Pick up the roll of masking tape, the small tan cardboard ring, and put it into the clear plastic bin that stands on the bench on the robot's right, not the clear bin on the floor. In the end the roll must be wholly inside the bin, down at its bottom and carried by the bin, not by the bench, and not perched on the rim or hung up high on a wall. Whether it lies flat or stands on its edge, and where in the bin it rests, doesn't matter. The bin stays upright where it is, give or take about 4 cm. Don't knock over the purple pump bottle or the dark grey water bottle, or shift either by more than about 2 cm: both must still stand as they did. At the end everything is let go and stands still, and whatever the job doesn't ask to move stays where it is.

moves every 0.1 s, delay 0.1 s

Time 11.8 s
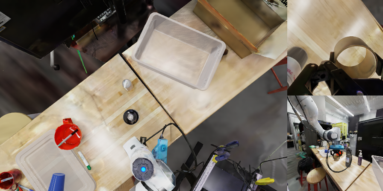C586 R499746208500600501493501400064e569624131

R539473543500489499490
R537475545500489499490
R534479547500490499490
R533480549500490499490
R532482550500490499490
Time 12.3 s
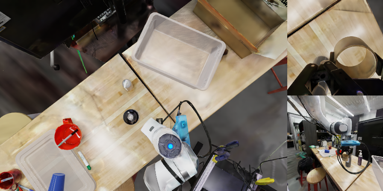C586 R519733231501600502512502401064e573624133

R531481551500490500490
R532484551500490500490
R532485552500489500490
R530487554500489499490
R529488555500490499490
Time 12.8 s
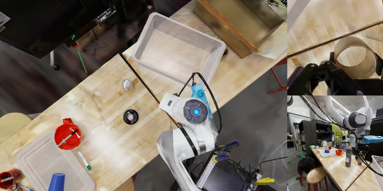C586 R536725257501600503531503405064e567629145

R528492556500490499490
R527495557500490500490
R524501558499489500490
R522505560499489500490
R518514560500490499490
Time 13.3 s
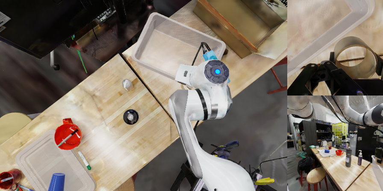C586 R550724286501600503548503412064e561643165

R515520559500490499490
R509529550500490500490
R505534543500491500490
R500539528500492500490
R494542517500492500490
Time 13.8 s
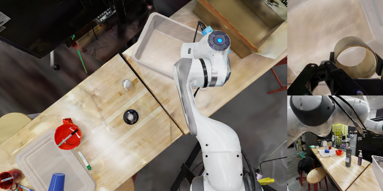C586 R555740309501600504562502422064e562665186

R491543507500495500490
R491542503
R493540501
R494538501
R497535502
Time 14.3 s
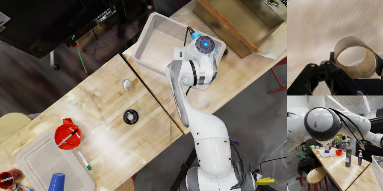C586 R551761311501600504565502424064e560676191

R499533502
R499527502
R500523502
R500517502
R501515502
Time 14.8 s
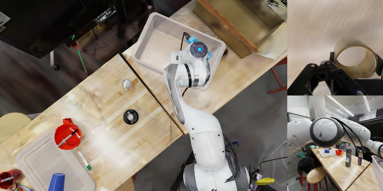C586 R550774311501600504565502424064e560681192

R500510502
R500507501
R500503501
hold
hold
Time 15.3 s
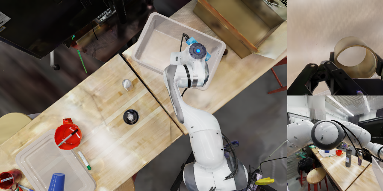C586 R550777311501600504565502424064e560683193

hold
R500501501501500500524
R500501501500500500524
R500500500500500500524
R500499500500500500517
R501500500500500500508
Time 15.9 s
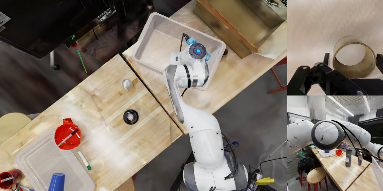C586 R550777311501600504565503424088e560683193

hold
hold
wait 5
R499490500
R499479500
R501461498
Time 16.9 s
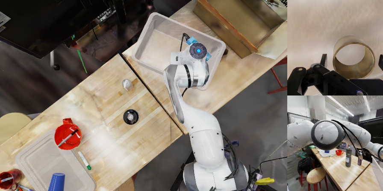C586 R550774311500600504565503424088e560680192

R504452497
R506449495
R507451495
R509453495
R510452495
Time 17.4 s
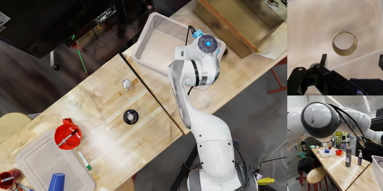C586 R552748310500600504565503424088e562670189

R508461496
R506471497
R503490499
R502498500
R501502500
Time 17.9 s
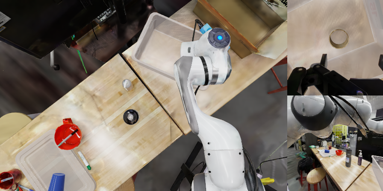C586 R555735308500600504565503424088e564666187

hold
hold
hold
hold
hold
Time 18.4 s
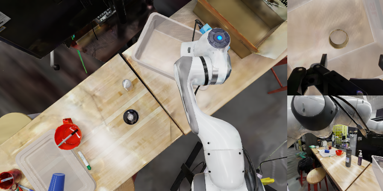C586 R555735309501600504565502424088e564666187

hold
hold
hold
hold
hold
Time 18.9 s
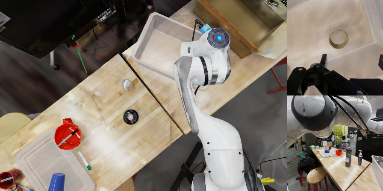C586 R555735309501600504565502424088e564666187

hold
hold
hold
hold
hold
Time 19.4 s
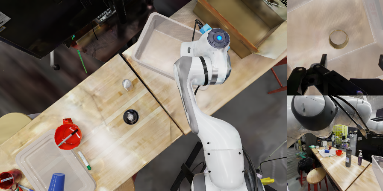C586 R555735309501600504565502424088e564666187

done
